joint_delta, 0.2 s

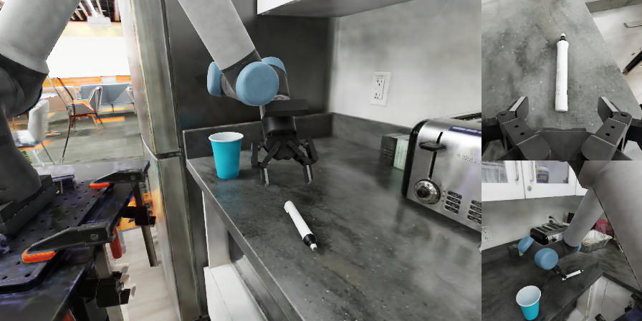R joints -170 -51 111 -142 -128 103, 529 73 63, -1 -62 -78, -100 0 1, 85. Camera 366 -441 308, 11 93 -34, 99 -13 -4

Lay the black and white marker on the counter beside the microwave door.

R503477498524501504501
